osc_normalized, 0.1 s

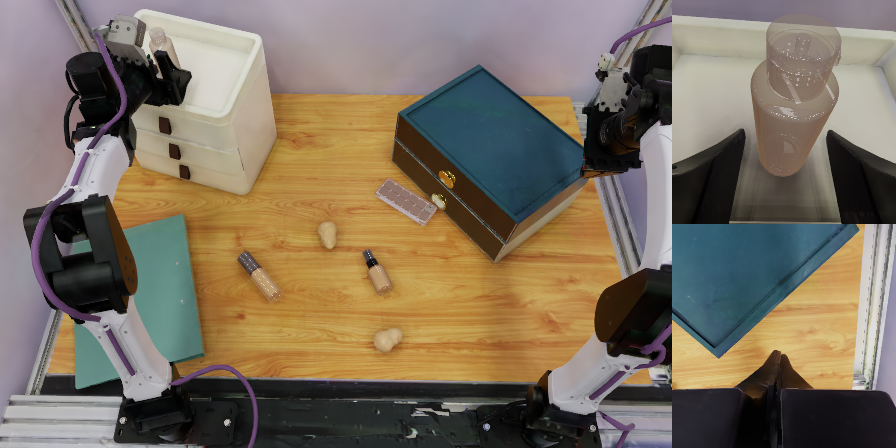R 363 -370 267, 48 -3 -88, -6 -100 0, 0. L 575 351 272, 94 -31 -13, -30 -95 9, 63. Camera -155 30 960, 51 1 -86, 2 -100 0

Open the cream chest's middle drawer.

[0.000, 0.000, 0.000, 0.000, 0.000, 0.000, 1.00, -0.078, 0.015, 0.015, -0.001, 0.008, -0.006, -0.51]
